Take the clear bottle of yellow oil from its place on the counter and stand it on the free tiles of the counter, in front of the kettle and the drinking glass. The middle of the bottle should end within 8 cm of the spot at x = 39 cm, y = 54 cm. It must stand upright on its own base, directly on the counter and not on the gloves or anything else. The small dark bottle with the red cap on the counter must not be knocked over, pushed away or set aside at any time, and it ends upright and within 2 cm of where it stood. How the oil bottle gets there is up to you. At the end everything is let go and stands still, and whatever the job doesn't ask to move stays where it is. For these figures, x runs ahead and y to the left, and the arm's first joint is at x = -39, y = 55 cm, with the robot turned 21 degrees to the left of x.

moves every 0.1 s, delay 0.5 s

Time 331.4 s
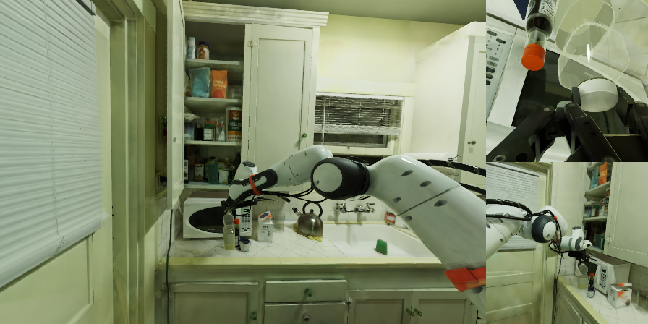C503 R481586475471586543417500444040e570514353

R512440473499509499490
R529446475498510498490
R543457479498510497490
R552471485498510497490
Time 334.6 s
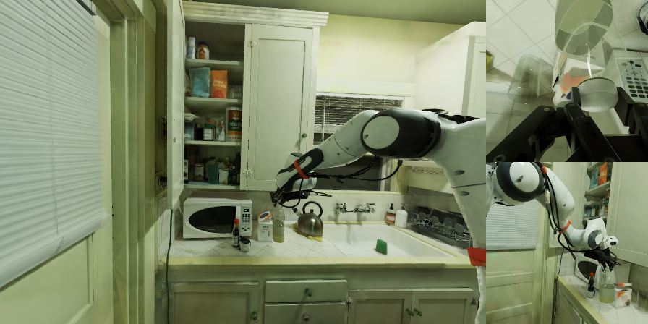C503 R555573477488586550403500477040e594486337

R532509513501504500490
R533512515501504500490
R533514517501504500490
R537516518501505500490
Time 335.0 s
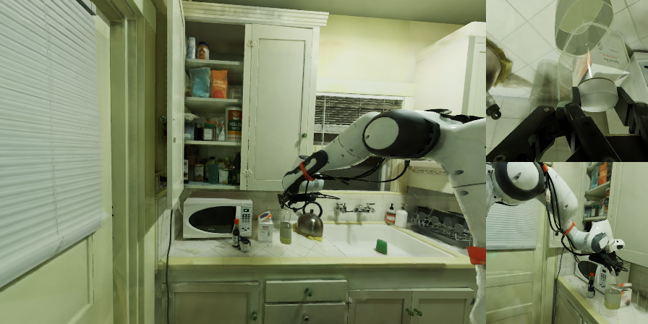C503 R566576478491586551402500481040e597486337

R531514518501504500490
R531517518501504500490
R528518518501504500490
R527519519501504500490
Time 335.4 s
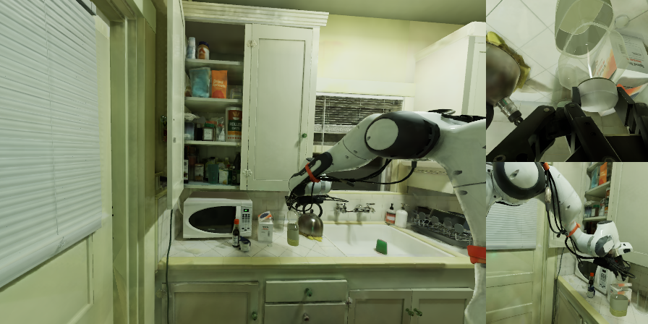C503 R579580479493586551401500486040e600486338

R524517519501503500490
R519514518
R513513518502502500490
R508512518
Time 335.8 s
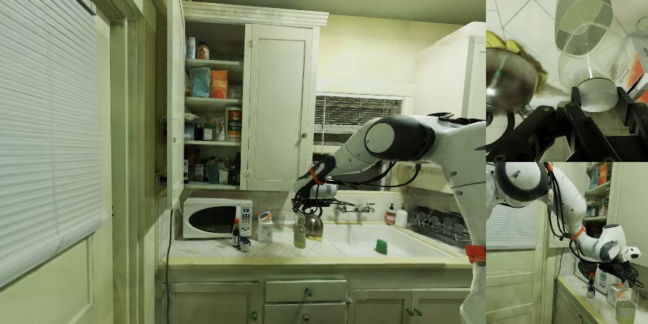C503 R590584481496586551400500491040e602488341

R504511517
R503511517
R503510516501501500490
R504509516
